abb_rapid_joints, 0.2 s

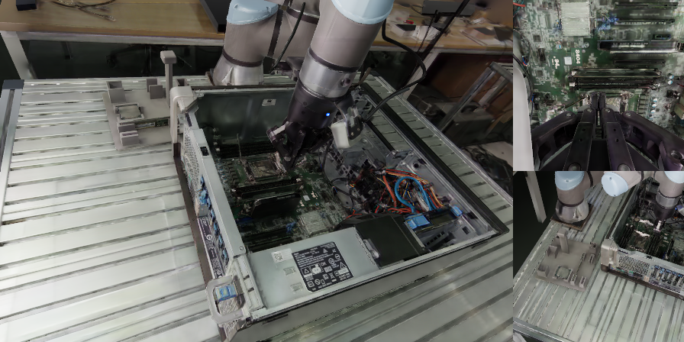R joints 63 -96 132 -126 -90 -26, 397 -46 107, 0 0 -100, -2 -100 0, 0. Camera 699 -318 486, -56 38 -73, 36 91 20
MoveAbsJ [63.4,-96.2,131.6,-125.7,-89.7,-26.0], vmax, fine, tool0;
g_MoveTo 0.3;

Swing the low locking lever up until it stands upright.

MoveAbsJ [65.3,-96.6,131.5,-125.5,-89.7,-24.1], vmax, fine, tool0;
g_MoveTo 0.0;
